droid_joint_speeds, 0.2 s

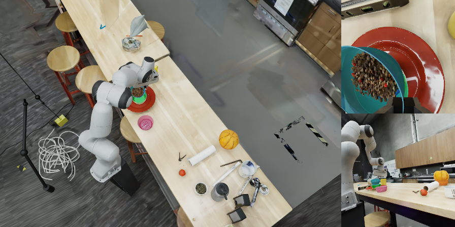R joints 10 30 7 -109 3 126 -8, 559 181 119, -23 5 -97, 90 -38 -23, 1. Camera -101 -624 1684, 35 29 -89, 64 -77 0

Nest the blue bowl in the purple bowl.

[-0.32, -0.10, 0.28, -0.28, 0.59, 0.55, -0.61, 1.00]
